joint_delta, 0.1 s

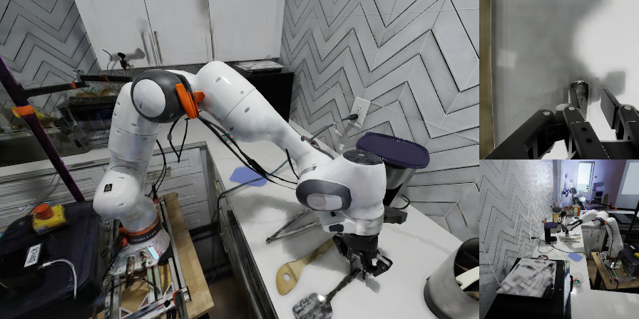R joints -14 25 -29 -108 8 144 127, 514 -471 20, 11 -26 -96, 13 -95 28, 29. Camera 115 -564 573, 36 74 -57, 89 -45 -2

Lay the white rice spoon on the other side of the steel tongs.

R506489495497492494504499
